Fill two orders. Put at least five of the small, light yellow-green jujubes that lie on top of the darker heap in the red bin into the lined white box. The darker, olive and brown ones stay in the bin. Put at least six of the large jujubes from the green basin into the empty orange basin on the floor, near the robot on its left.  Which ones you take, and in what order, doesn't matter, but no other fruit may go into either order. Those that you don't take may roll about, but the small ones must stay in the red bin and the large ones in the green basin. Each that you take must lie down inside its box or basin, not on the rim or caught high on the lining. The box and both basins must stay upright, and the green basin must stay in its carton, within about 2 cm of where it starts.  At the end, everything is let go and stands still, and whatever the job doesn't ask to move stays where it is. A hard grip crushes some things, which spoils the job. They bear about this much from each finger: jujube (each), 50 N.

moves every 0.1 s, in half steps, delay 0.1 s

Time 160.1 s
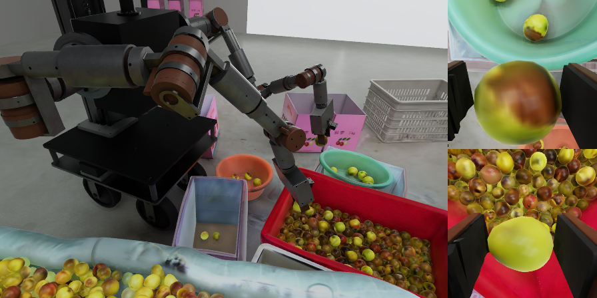C534 R556655402537593501524491403043e481532375 L601653491526596496445511417051e542623546 E500558

R478490510500504504500 L478504504
R477492508 L476508505499502503500
R476494509502504504500 L475510503
R476494509500504504500 L475510503499500503500
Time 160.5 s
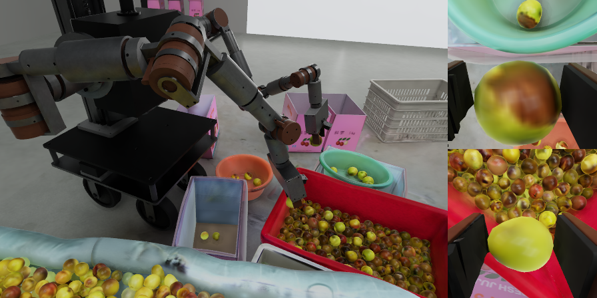C534 R551654404535594500521492403043e480528376 L596654492525597495444510418051e539626547 E500558

R476494509500504504500 L476508505
R474496510 L476510505499502503500
R476496509502502504500 L475510503
R475498508501504506500 L476510505498500501500
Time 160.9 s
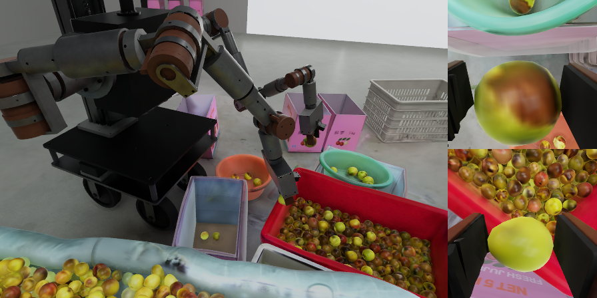C534 R545653406531595500519493402043e479525378 L591655493523597494443508418051e536628548 E500558

R474500506500504504500 L478512504498500501500
R475500508502504504500 L477514502499502503500
R473500508500504504500 L477514502
R475500508500504504500 L478514504499500503500
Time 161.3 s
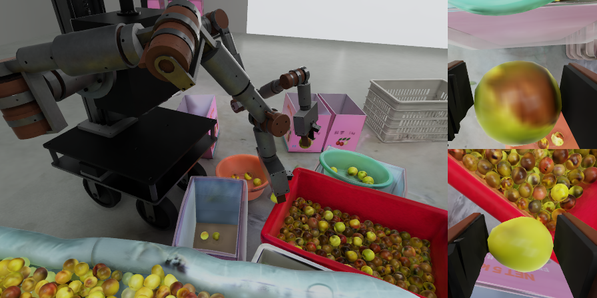C534 R540652407528596499516495401043e478522379 L586658494522597493442507419051e532631550 E500558

R475500508 L476514505
R476504505502504504500 L478512504499502503500
R474506506500504504500 L477514502
R474506506500504504500 L478514504
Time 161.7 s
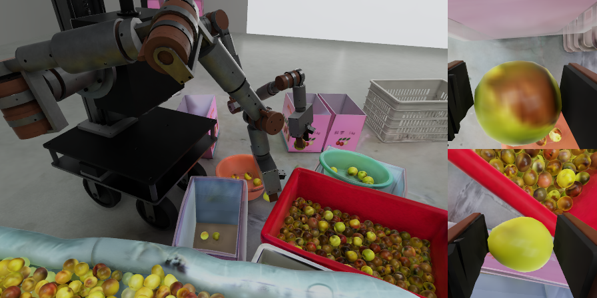C534 R534653409525597499513496401043e477520381 L581660495520598492442505419051e529634551 E500558

R474504506500504504500 L476514505499502503500
R474506506500504504500 L478514504
R475506508502502504500 L477514502499500503500
R474506506502502504500 L477514502
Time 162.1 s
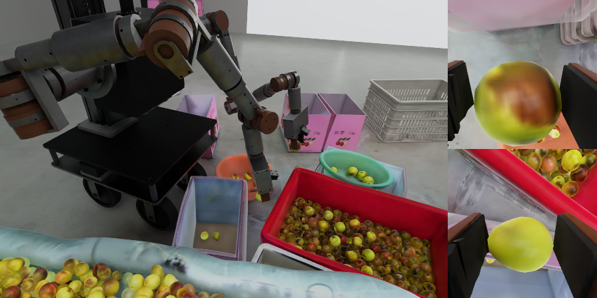C534 R528654410522598499510497401043e477519383 L576663495519598491441504420051e525636553 E500558

R475508503500504504500 L478514504499502503500
R476510505500504504500 L478514504
R474510506500504504500 L478514504
R474510506500504504500 L478514504499500503500
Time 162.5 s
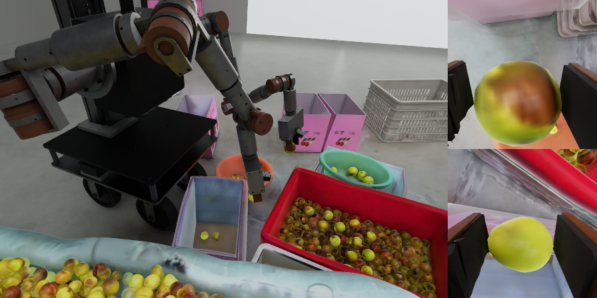C534 R523656411518598499507497400043e477519384 L571666496517598490440503420051e522639554 E500558

R476508505502504504500e501504493 L478514504
R476510505502504504500e503506492 L478514504498502501500
R474512506501504506500 L477514502499502503500
R475512503501504506500 L476514505
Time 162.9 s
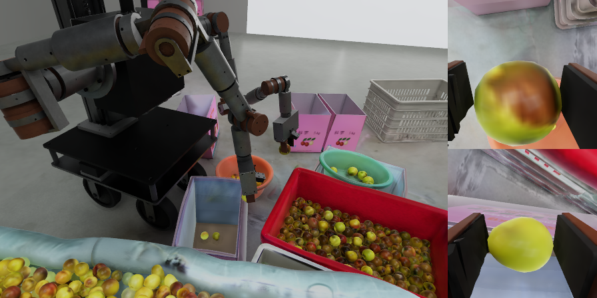C534 R518657412515599499504498400043e477519384 L566669497515598490439501421051e518641556 E500558

R476512505 L478514504499500503500
R474512506500504504500 L477514502497502504500
R475512503500504504500 L477514502
R478514504502502504500 L476514505
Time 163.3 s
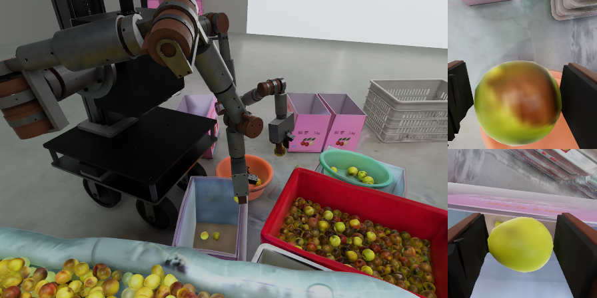C534 R512660413512599499502499400043e477520385 L562671498514598489439499421051e515643558 E500558

R478516504500504504500 L476514505499500503500
R478516504500504504500 L478514504
R476516505501502506500 L478514504499502503500
R478518504500504504500 L478514504
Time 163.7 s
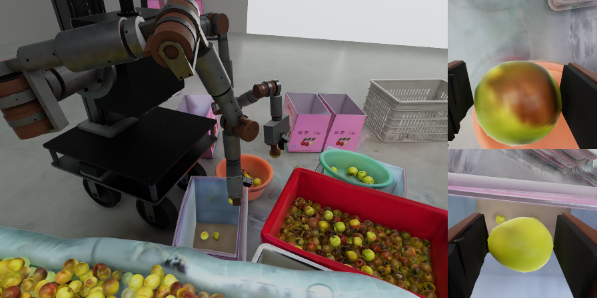C534 R507663414508600499499499400043e478522386 L556674499512599488438498421051e510645560 E500558

R478518504502504504500 L478514504
R478518504502504504500e506516493 L478514504499502503500
R479520503500504504500 L476514505
R480520505501502506500 L478514504
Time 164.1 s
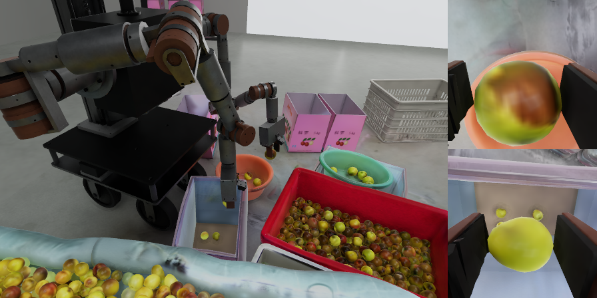C534 R502667415505600499495500400043e479524386 L552677500511599487437496422051e507646562 E500558

R482520504502504504500 L477516502499500503500
R481522502502504504500 L477514502
R481522502500504504500 L478514504499502503500e491506518
R482522504 L478516504e492504521
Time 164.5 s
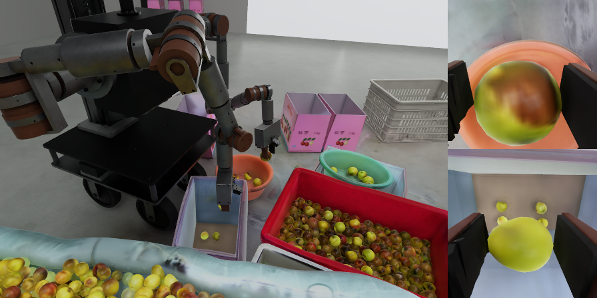C534 R499671416502600500493500400043e480527386 L547679500509599486437495422051e503647564 E500558

R484524503 L478516506
R487524502 L478518504499502503500
R486526502499500503500 L479518503
R486526502e506524499 L480518505
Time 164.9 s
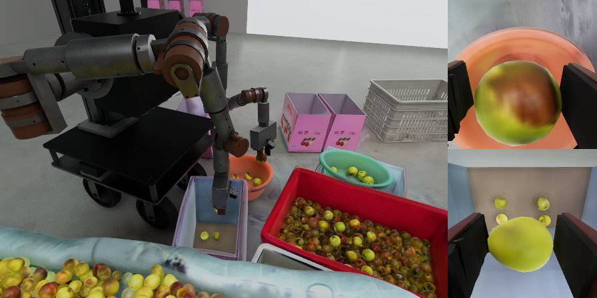C534 R495676416501600500492500400043e481531388 L542683500507599485436493423051e500648568 E500558

R484524503 L479516503499500503500
R487524502 L480518505
R489526501 L482520504499502503500
R490528502 L482522504
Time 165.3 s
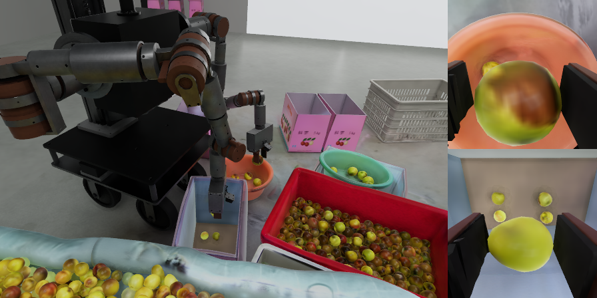C534 R492681417500600500491500400043e482536389 L538687501506599484436492424051e496649571 E500558

R490528502 L484522503
R492528502 L482520504499500503500
R491526500 L482520504
R492526502 L486522502499502503500
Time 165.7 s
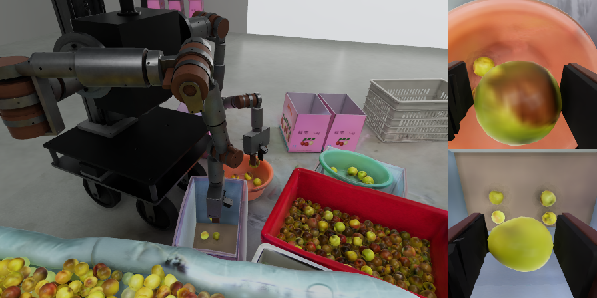C534 R490687417500600500491500400043e483541391 L535691501505598483435490424051e493650573 E500558

R494528501 L486524504
R494528501e504530494 L486524504
R496528500e504530494 L486524502
R495530504 L486524502
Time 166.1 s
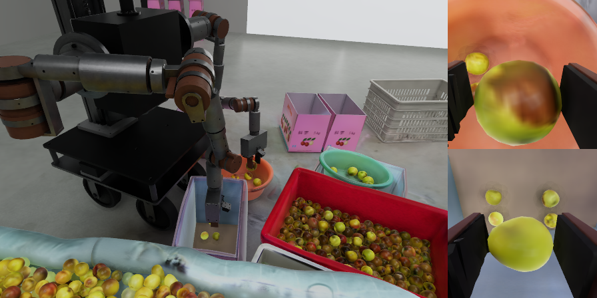C534 R489693417500600500492500400043e483546392 L532695502504598482435489425051e490650576 E500558

R494528501 L486524504
R496528500 L488524503
R498528501 L492524502
R498528501 L493526503
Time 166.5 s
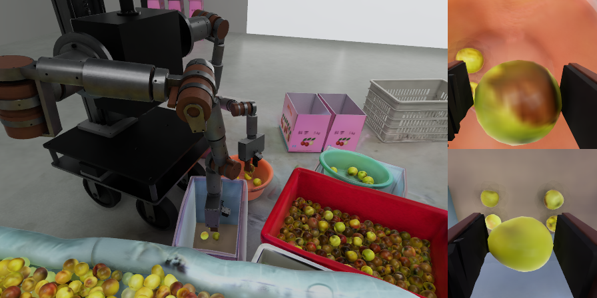C534 R489699417500600500491500400043e484552392 L529700502503598482434489425051e488650578 E500558

R498530501 L493526503
R498530501 L490526502
R498528501 L490524502
R497528499 L495526503e503500512
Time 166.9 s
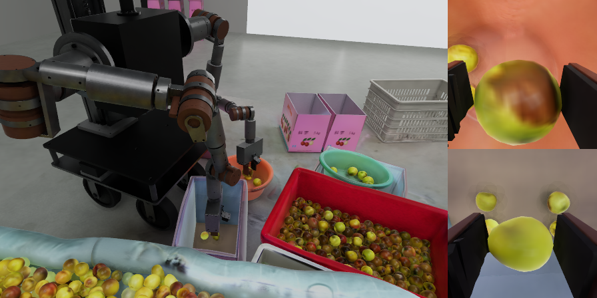C534 R489705417500600500491500400043e484558393 L528706502503598482434489425051e486650580 E500558

R498528501 L496526502e505500511
R498528501 L496526502
R498528501e498532487 L496526502
R498530501e499534485 L497526504
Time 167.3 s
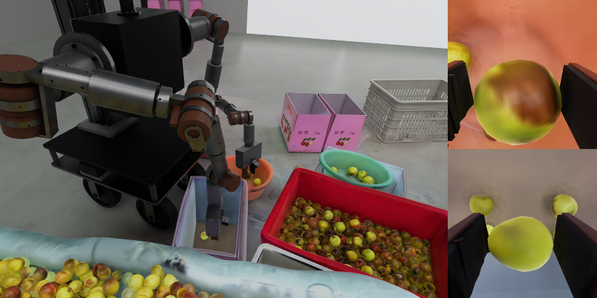C534 R489711418500600500491500400043e484564393 L527711502503598482434489425051e486650582 E500558

R497530504 L496526502
R498528501 L498526501
R498526501 L498524501
R497522499 L498522501
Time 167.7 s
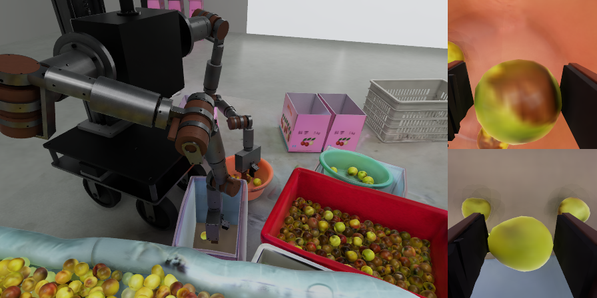C534 R489716418500600500491500400043e483570391 L526716502503598482434489425051e486650582 E500558

R497520499 L499520503
R498520501 L501518502
R498518501 L500516500
R498516501 L498514501
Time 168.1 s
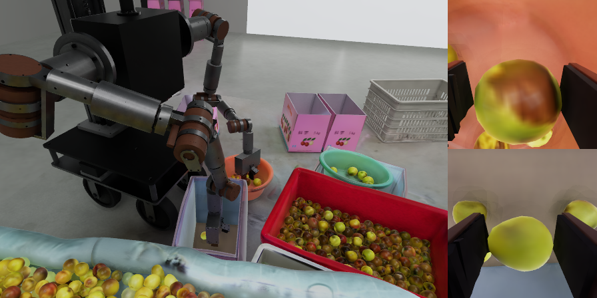C534 R489721418500600500491500400043e482575391 L526721503503598483434489425051e485650583 E500558

R500514500 L498512501
R500514500 L500512500
R498510501 L501510502
R498508501 L501508502
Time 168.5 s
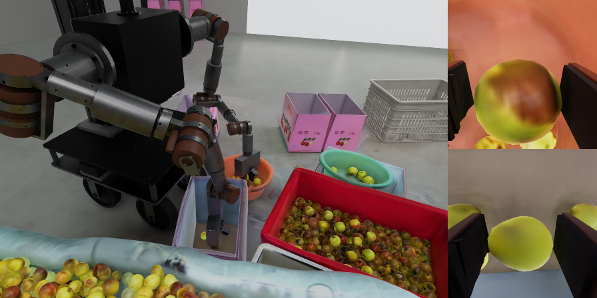C534 R489724418500600500491500400043e482578391 L526723503503598483434489425051e485650583 E500558

R500508500e498514487 L500508500
R500510500e498514486 L500508500
R500510500 L498508501
R498508501 L500508500
